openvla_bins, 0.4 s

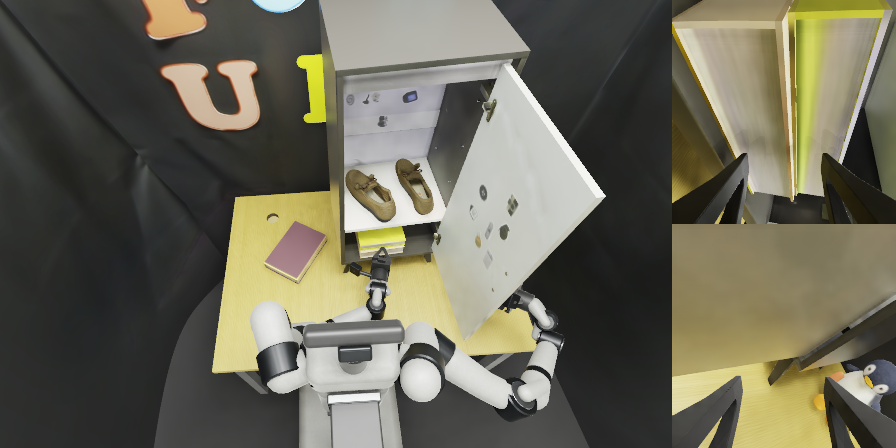R 490 199 1169, -77 -32 55, 30 -94 -14, 53. L 173 112 1350, 18 -70 69, 1 -70 -71, 46. Camera 1364, -3 -56 -83

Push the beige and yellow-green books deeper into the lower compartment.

128 128 128 128 128 128 153 127 123 131 128 128 128 134
